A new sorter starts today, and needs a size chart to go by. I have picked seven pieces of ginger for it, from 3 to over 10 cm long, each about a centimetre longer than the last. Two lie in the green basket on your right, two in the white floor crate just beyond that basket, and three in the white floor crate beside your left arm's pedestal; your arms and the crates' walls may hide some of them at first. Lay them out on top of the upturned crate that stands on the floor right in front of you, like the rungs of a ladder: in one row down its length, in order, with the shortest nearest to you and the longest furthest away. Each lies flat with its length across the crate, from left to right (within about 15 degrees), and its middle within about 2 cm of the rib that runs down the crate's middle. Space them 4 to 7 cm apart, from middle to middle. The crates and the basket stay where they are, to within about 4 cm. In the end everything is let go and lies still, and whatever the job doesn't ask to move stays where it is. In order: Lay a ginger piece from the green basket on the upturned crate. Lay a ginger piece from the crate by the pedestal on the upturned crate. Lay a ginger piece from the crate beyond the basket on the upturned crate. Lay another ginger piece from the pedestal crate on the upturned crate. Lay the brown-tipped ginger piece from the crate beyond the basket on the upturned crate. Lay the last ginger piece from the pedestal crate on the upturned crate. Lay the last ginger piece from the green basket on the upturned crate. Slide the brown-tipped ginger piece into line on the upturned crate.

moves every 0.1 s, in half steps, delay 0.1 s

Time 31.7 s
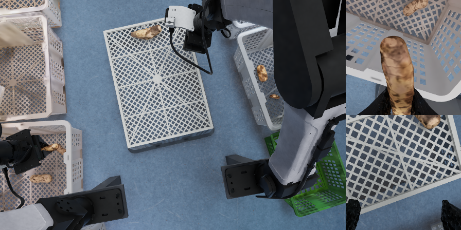C584 R508657325468594513512490599078 L404663242511599495462508592020

R586466508506538499500 L559470566496498497490
R586466508506538499500 L554470571498498500490
R586468506506538499500 L554470571498498500490
R587472504506538499500 L557474568498498498490
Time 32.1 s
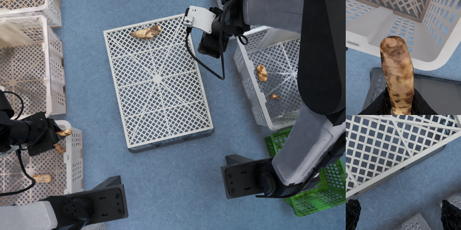C584 R521657323472595516528492596078 L414661253511599495465509593020

R587474502504538499500 L559476564496500497490
R587476502504538499500 L562482560494500497490
R587478502504538499500 L565486557491500496490
R587478500504538499500 L565488555491500496490
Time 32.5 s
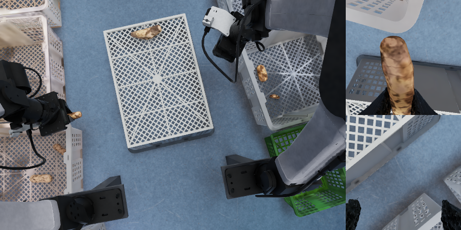C584 R533658320477596518543493590078 L422659267510599497468506595020

R587480500504538499500 L565488555491500496490
R587482500504538499500 L565488553491502496490
R587486500504536499500 L566490551491502496490
R588488498504536499500 L566490551490502498490
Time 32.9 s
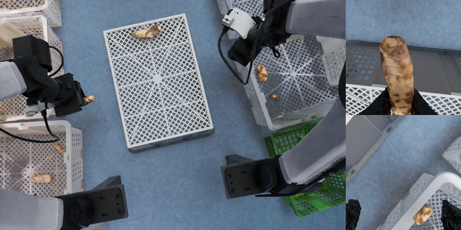C584 R546659318481596519557495582078 L431658279511599497471506595020

R588492498502536498500 L566490549490502498490
R588496498502536498500 L566490549490502498490
R586500496502534498500 L564492547490504498490
R585512494500534498500 L565494545490504500490
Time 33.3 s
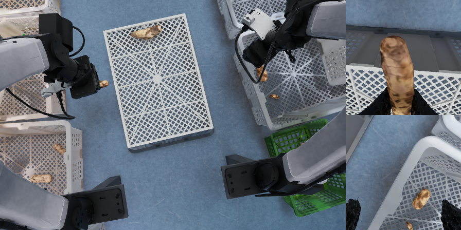C584 R558660317485597521570495572078 L441658290511599497473506596020

R581524489498534500500 L567494545490504500490
R580534485494534501500 L567494543488504500490
R576546484494534501500 L565494543488504500490
R575548490496534499500 L566496541488504500490
